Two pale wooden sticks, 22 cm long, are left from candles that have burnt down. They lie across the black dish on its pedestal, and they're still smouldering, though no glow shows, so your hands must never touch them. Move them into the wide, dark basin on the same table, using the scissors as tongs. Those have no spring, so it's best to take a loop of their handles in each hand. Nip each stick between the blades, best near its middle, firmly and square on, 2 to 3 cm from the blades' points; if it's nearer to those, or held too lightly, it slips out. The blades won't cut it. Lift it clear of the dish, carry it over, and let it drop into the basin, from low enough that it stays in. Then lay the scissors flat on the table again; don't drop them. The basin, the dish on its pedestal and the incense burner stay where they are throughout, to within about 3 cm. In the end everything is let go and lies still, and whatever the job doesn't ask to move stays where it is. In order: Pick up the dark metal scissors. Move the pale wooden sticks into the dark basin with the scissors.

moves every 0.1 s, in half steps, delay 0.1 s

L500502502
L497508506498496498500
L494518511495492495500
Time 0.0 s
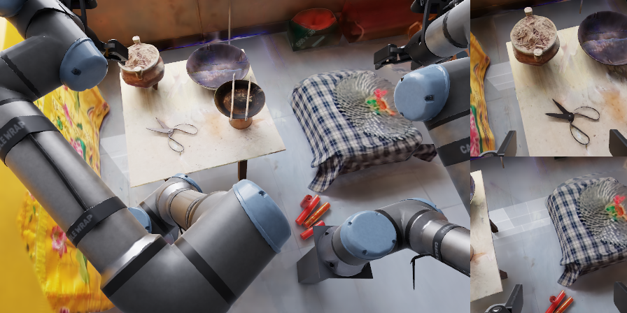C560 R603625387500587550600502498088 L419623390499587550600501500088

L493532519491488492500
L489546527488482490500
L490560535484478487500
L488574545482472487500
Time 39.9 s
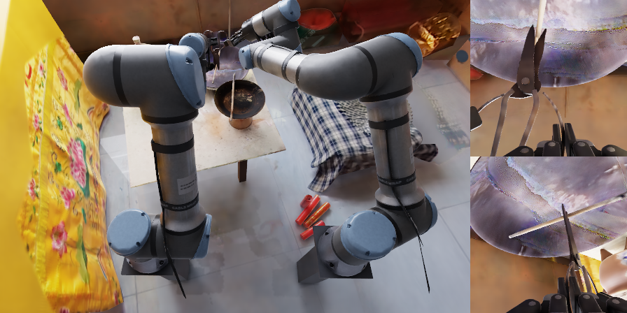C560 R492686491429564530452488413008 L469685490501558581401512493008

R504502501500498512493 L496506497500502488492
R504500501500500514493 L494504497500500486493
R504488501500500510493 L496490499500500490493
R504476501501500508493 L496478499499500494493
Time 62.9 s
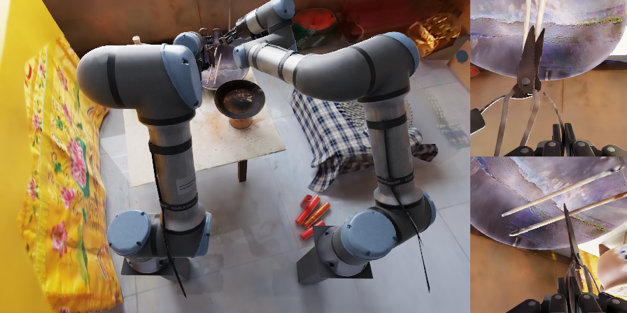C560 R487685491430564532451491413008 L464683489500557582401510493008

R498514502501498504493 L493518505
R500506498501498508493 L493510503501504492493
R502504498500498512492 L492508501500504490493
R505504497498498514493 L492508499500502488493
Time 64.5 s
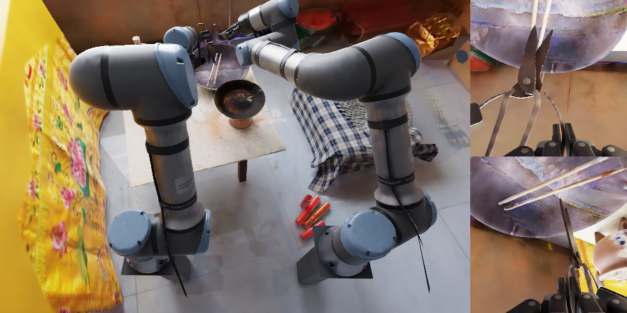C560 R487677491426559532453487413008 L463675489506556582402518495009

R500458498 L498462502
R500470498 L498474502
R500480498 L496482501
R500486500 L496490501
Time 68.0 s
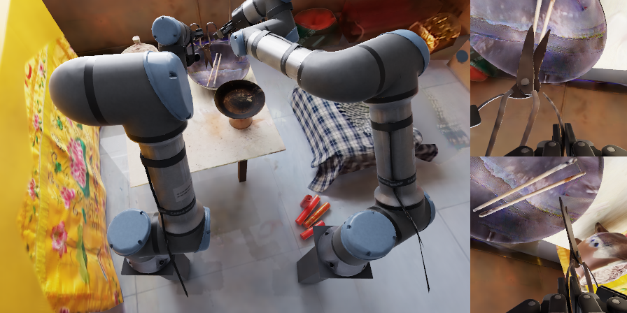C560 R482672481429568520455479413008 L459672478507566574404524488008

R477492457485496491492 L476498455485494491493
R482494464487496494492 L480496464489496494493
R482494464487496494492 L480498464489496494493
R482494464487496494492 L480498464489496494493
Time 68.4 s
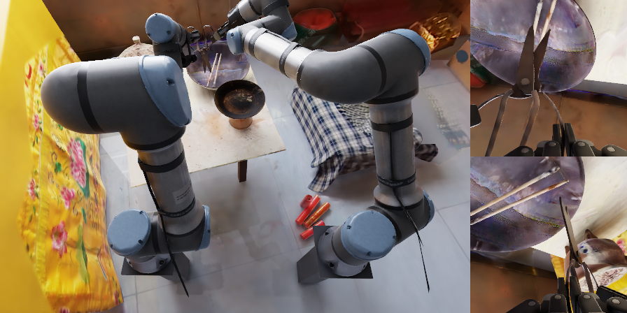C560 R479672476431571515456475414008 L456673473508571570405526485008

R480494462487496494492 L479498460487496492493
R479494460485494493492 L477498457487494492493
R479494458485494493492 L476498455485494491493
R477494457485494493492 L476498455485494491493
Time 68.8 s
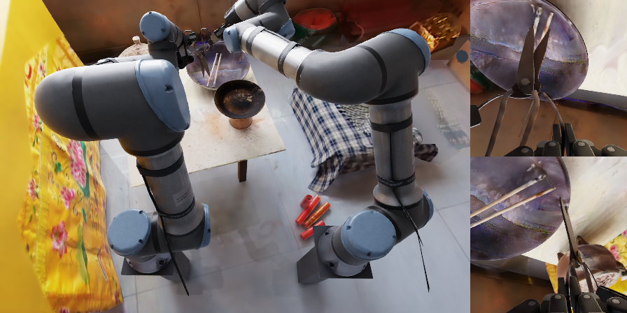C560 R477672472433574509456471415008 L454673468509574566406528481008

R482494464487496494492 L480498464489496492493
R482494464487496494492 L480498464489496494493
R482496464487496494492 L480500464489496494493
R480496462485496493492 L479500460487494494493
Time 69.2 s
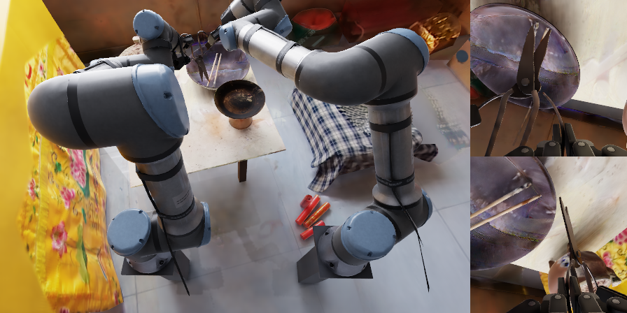C560 R475672468435576504457468416008 L452674463510578562407530478008

R479498460485496493492 L477500457487494492493
R479498460485496491492 L478502455485494491493
R479498458485496491492 L476502455485494491493
R482496466487496494492 L480500464489496494493
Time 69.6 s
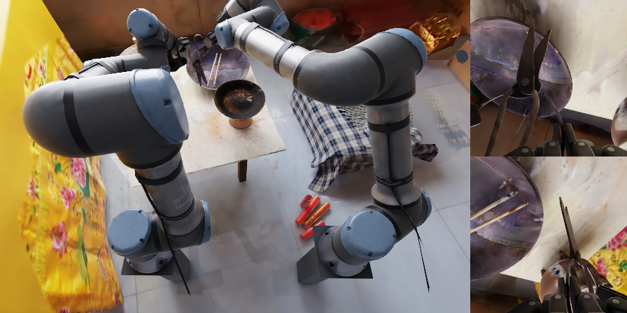C560 R473673463438578498458464417008 L450675458512581557409531474008

R482498466487496494492 L480500464489496494493
R482498464487496494492 L480502462489494494493
R480500462485496493492 L479504460487494494493
R479502460485496493492 L477506457487494492493
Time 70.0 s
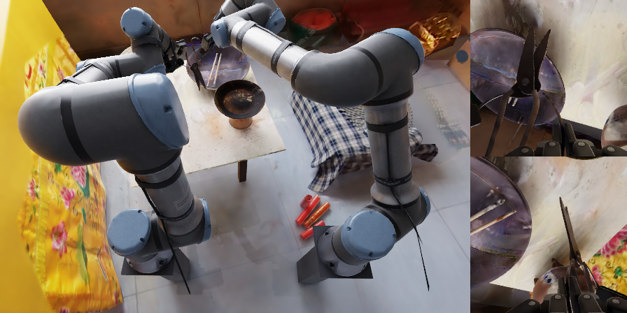C560 R471673459440580493458461418008 L448675454513583554410532472008

R479502460485496493492 L478506455485494491493
R479502460485494491492 L478506455485494491493
R482502466487496494492 L480504462487496494493
R482502466487496494492 L480504462487496494493
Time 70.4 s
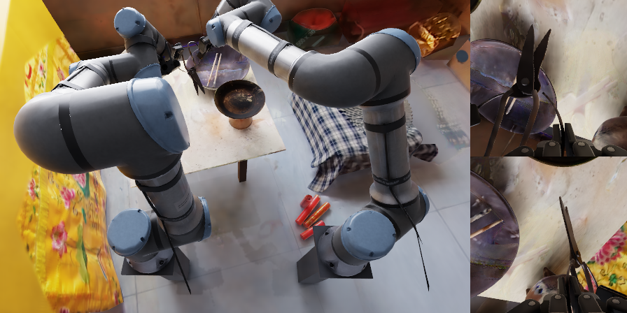C560 R468674455443581487458457420008 L446677449515586549412534468008

R482504466487496494492 L480506462487496494493
R480506464485496493492 L479508460487496494493
R478506462485496493492 L477508457487494494493
R479508460483496491492 L478510455487494494493
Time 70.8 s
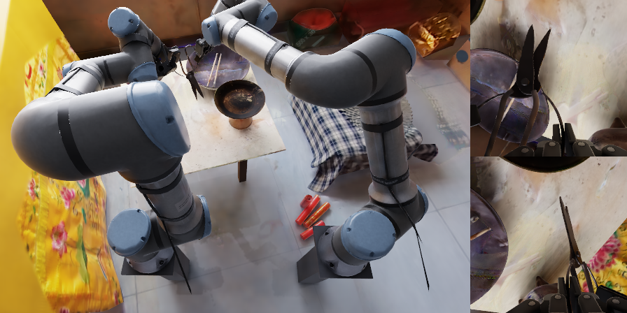C560 R466674450446582481458454422008 L444678443517588543413535464008

R479508460483496491492 L478510455485494493493
R482506466487496494492 L480508464489496494493
R482506466487496494492 L482508464487496494493
R482508466487496494492 L480508464487496494493
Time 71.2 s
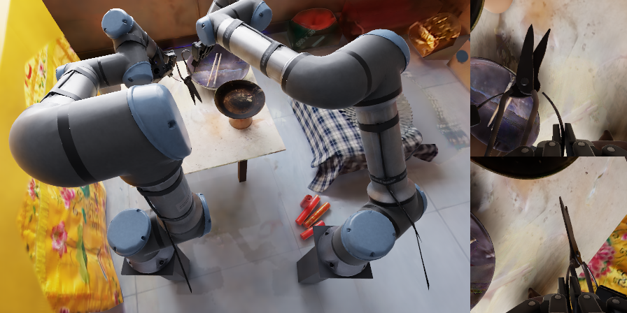C560 R464676446449582475458451424008 L442679438519590538415535460008

R480510464485496493492 L481510460487494494493
R480510462485496493492 L479512458485494491493
R478512462483494491493 L479512458485494491493
R478512462483494491492 L479512458485494491493
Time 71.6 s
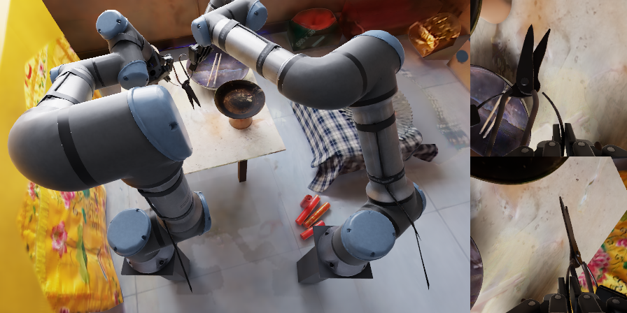C560 R462677441452582469457447426008 L440681433521592533417535456008

R481510468487496494492 L482510464489496494493
R483510469487496494492 L482510464489496494493
R483512469487496494493 L482512464489496494493
R482516466485496493493 L480514462487496494493
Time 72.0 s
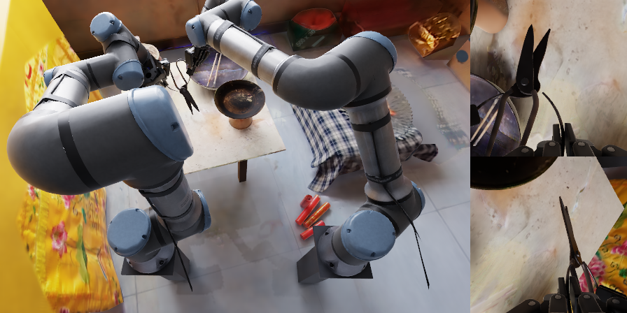C560 R459679437455582464457445429008 L438683429524593528419535453008

R482518464485496491493 L481516460485496493493
R480518464483496491493 L481518460485494493493
R480518464483496491493 L481518458485494493493
R483514471487496494493 L482516466489496494493
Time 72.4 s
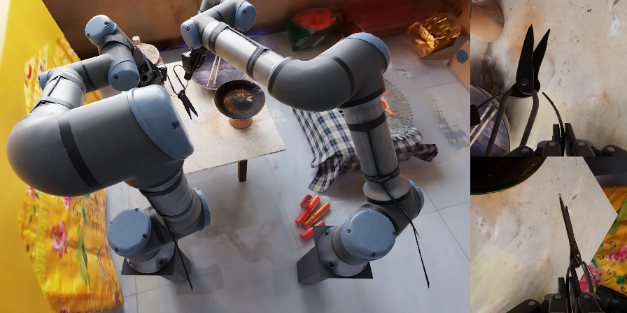C560 R457681433459581458457442431008 L436685424526594523421534449008

R485516471487496494493 L484516467489496494493
R485520471487496494493 L484520467487496494493
R483522469485496493493 L484522467487496494493
R483524469485496493493 L482524464485494491493
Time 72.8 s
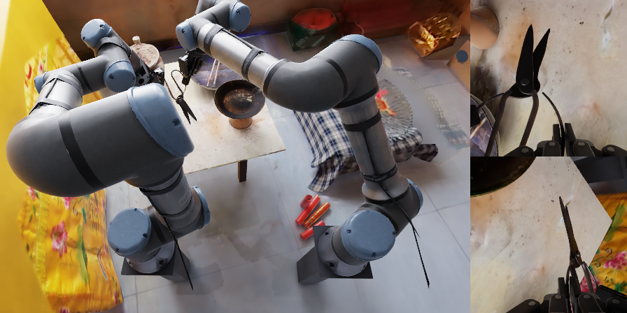C560 R455683430462579453456439434008 L435688420529594518423534446008

R481526468483496491493 L482526462485494491493
R482528466483496491493 L482528462485494491493
R485522473487496494493 L485522471489496494493
R486524475487496494493 L487524471487496494493
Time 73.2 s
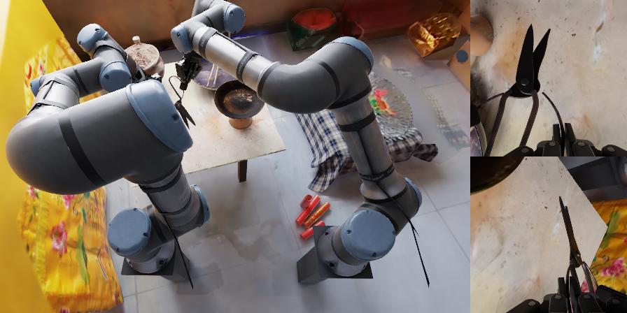C560 R453686426465577447455437437008 L433691415532594513425533443008

R488528477487496494493 L487526473487496494493
R486530475485496493493 L487530473485496493493
R486534475485494491493 L485534471485494493493
R486536475483494491493 L485536471485494493493
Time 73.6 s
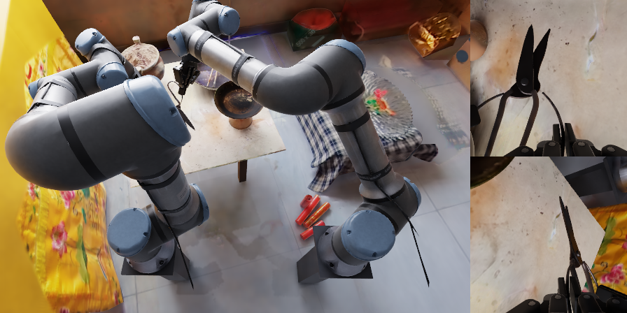C560 R452690423468575442454434440008 L432694412534594508427532440008

R485536473483494491493 L485536469485494493493
R487528479487496494493 L486528475489496494493
R489530482487496494492 L488530477487496494493
R491532484487496494492 L489532482487496494493
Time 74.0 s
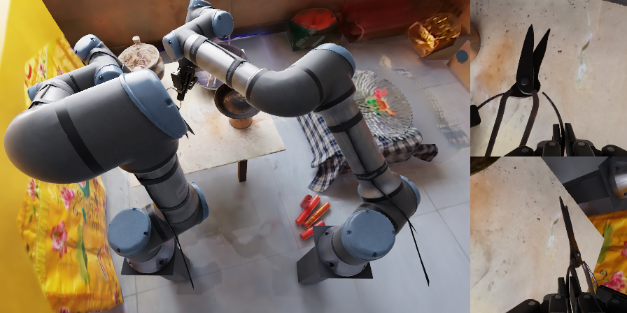C560 R450694421472573437453433443008 L431698409537593504429531437008

R491538484485496493493 L489536482485496493493
R491542484483496491492 L489540482485494493493
R490542486483496491492 L489542480485494491493
R490542486483496491493 L489542482485494491493
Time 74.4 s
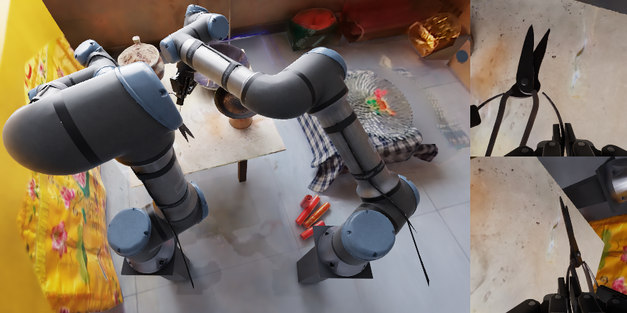C560 R449699419475569432452431446008 L430703406540592498431529433008

R492544488485496491492 L491544484487494494493
R494546491487496494493 L492546486487496494493
R495548493489496494492 L494546489489496494493
R495548493489496494492 L496546491489496496493
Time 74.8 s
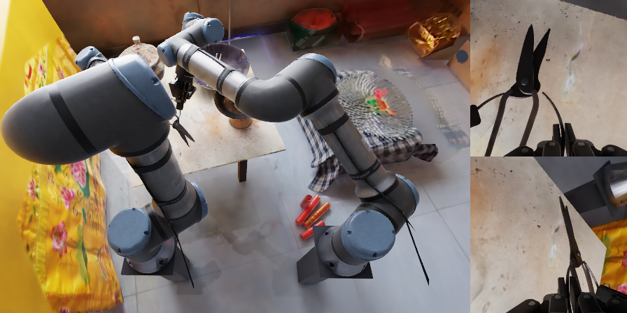C560 R448704417479566428451429450008 L429708404543590494433527430008

R497548495489498494492 L495546493491496496493
R497546495491498494492 L495544493491496496493
R497538495492498497492 L495538495492498497493
R498532498494498497492 L494532497
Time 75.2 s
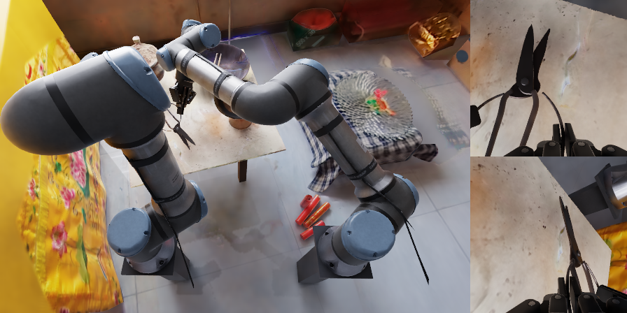C560 R448710417481563425449428452008 L429714403545589491435525428008

R498528498 L494528499
R498520498498500500514 L494520499
R498512498498500500512 L496514499
R500506500498500500512 L496508501
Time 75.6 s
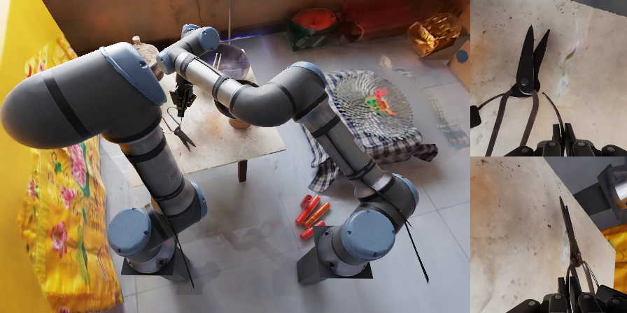C560 R448713417482563424449428453008 L429717403546588489435525428008

R500504498498500500512 L496504501
R500502500500500500505 L496502501
L496502501
L496500499
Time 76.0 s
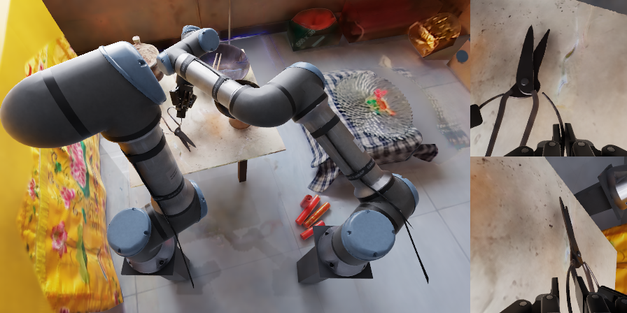C560 R448714417482562424449428453020 L429717403546588489435525428008

L496500499
hold
hold
hold
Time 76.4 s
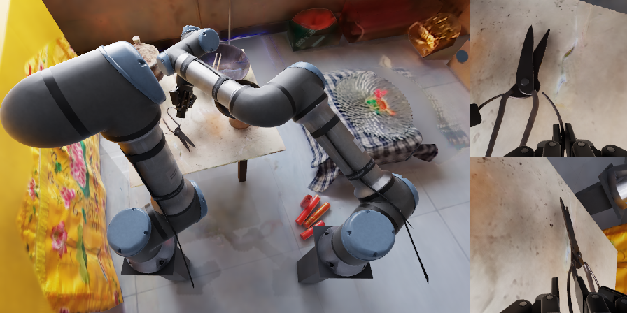C560 R448714417482562424449428453020 L429717403546588489435525428008

hold
R504494501 L500506502494498499493
R508492503 L500512502488498498493
R509490504 L500518502482498497493
R511490506 L499522504480498498493
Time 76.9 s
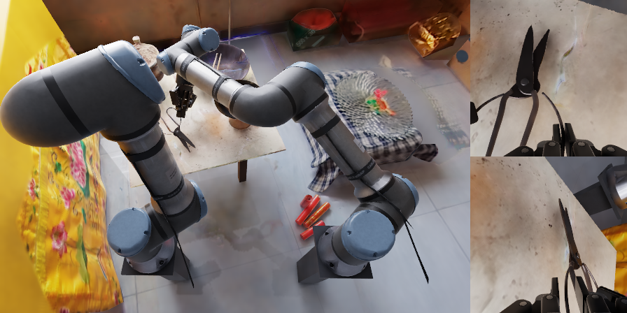C560 R448713417482562424449428453020 L428718403546588487436523427008

R513490506 L500522502478498498493
R511490506 L500522502480500498493
R511490506 L502520502480500498493
R509490506 L502518502482500497493
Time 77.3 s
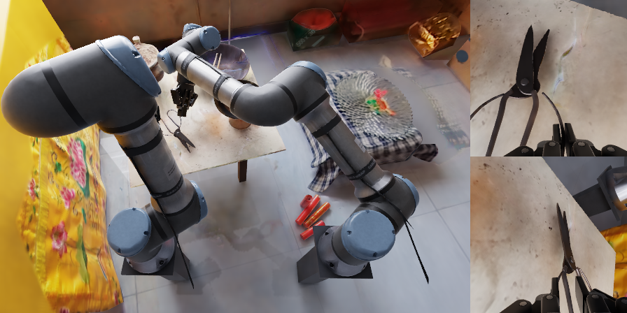C560 R449712417482562424449428453020 L428721403547586481436518425008

R509490508 L502516502484500497493
R509492508 L502514502486500498493
R507492505 L502512502488500498493
R507494505500500500506 L502512502490500498493
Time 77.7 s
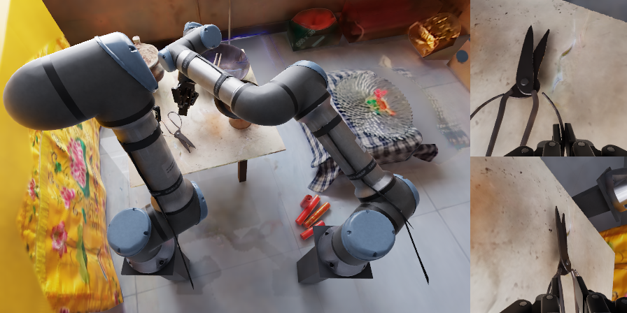C560 R450711418482562424449428453020 L428723403548584475437513424008

R505494505500500500506 L502510500490500498493
R505494505500500500506 L502510500490500498493
R505494505500500500506 L502510500490500500493
R505496505 L502510500492500501493
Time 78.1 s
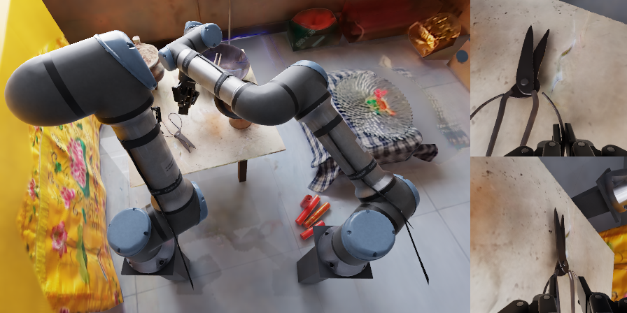C560 R451710418482562424449428453026 L428724403548583472437511423008

R505496505 L500510500492500501493
R505496505 L500510500492500499493
R505496505 L502508500492500499493
R506496503 L502508502492500499493
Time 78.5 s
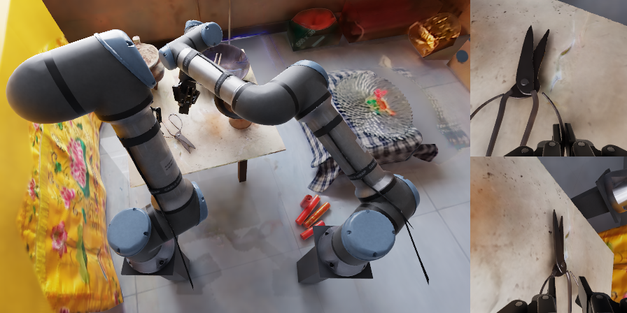C560 R451710418482562424449428453026 L428725403548582469437508423008

R506496503 L502508502492500499493
R506496503 L502508502492500499493
R506496503 L502508500492500499493
R506498503 L502508500494500499493
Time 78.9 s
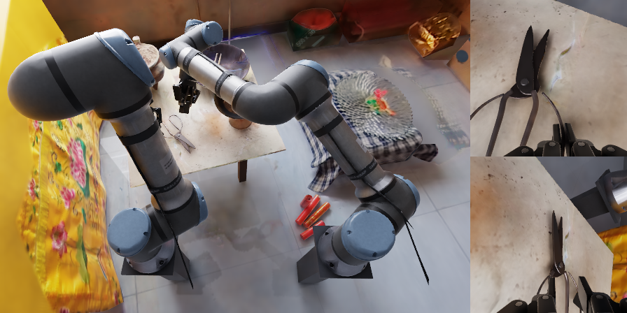C560 R452709419482562424449428453026 L428726403549581467437506423008

R504500503 L502506500
L502504500
hold
hold
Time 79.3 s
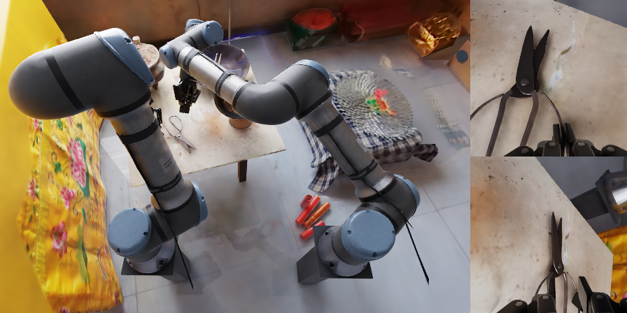C560 R452709419482562424449428453026 L428726403549580465437505423008

L502500500498500500514
L500498500498500500509
R506496503 L500486500498500500509
R511492506 L500476500500500500509
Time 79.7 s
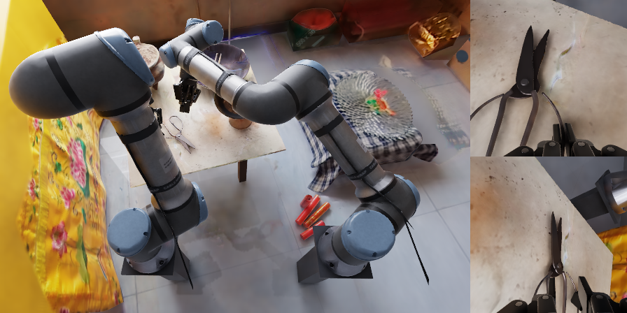C560 R452708419482562424449428453026 L428726403549580465437505423012

R511492506 L500476500
R513488506 L500470502502500500513
R513486506 L500468502502500500514
R513484506 L500466502502500500514
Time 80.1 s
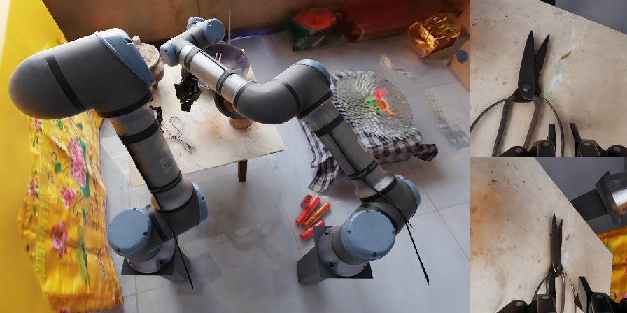C560 R453708420482562424449428453026 L428724403549580464437504422017

R513484506 L500466502500500500514
R513482506 L500468500
R513482506 L500470500
R509484506 L500476500
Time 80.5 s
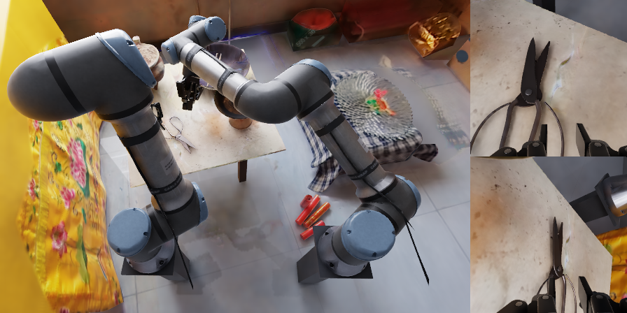C560 R455706420482562424449428453026 L428720403549579464437504423031

R507486505500500502525 L498478500502500500520
R508486503500500502525 L498480500502500500520
R508486503500500502525 L498480502502500500520
R508488503500500500525 L498480502502500500520
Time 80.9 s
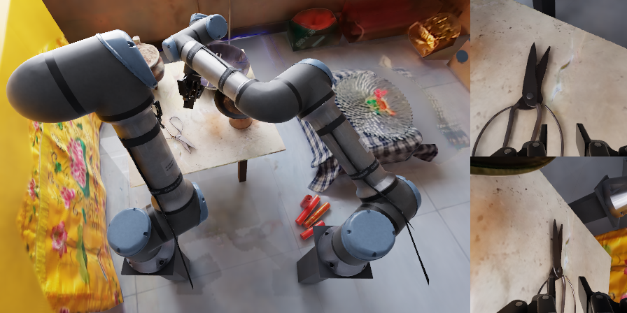C560 R456705421482562424449428453039 L429717403549579464437504423043

R506488503500500500511 L498482502502500500508
R506488503 L498482502
R506490503 L498484500
R506490503 L500484500
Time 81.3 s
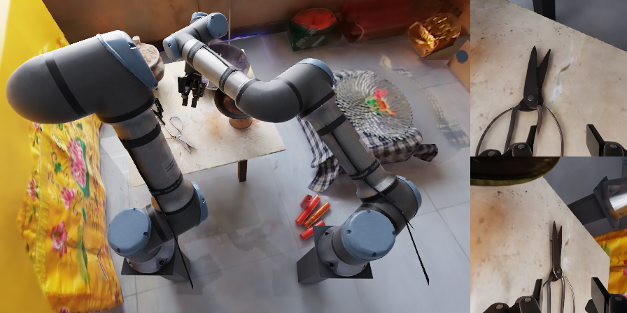C560 R457704422482562424449428453051 L428716403549580464437504423051

R504492503 L500486500
R504492503 L498488500
R504492503 L498488502
R504494501 L498488502
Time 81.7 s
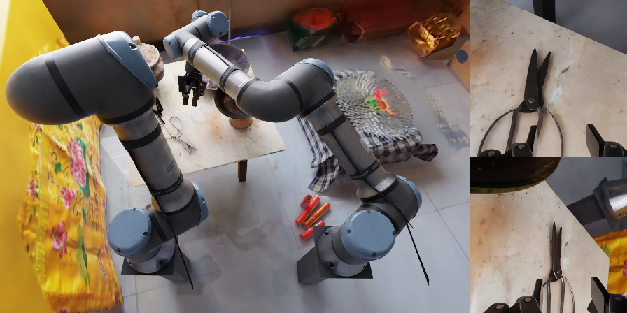C560 R458703422482562424449428453051 L429714403549580464437504423051

R504494501 L498488502
R504496501 L498490502
R504494501 L498490500
R504494501 L500490500
